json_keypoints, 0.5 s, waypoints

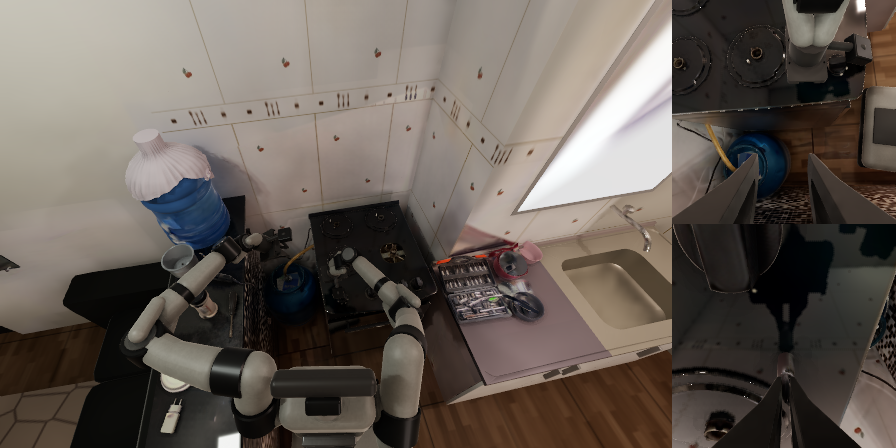R 507 -10 39, 20 3 -98, -16 99 0, 5. L 476 154 302, 21 -58 -79, -98 -12 -17, 30. Camera -104 -34 1159, 63 1 -77, -2 -100 -3
{"right": {"points": [482.9, -13.9, 156.3, 509.1, -22.0, 38.8, 505.3, 2.4, 38.8]}, "left": {"points": [450.9, 223.0, 396.6, 451.4, 150.8, 297.4, 500.7, 156.9, 306.1]}}

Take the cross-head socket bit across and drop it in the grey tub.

{"right": {"points": [484.1, -13.4, 196.7, 510.5, -20.6, 79.4, 507.4, -0.9, 79.2]}, "left": {"points": [450.8, 223.1, 396.7, 450.6, 150.8, 297.4, 501.4, 157.2, 306.3]}}
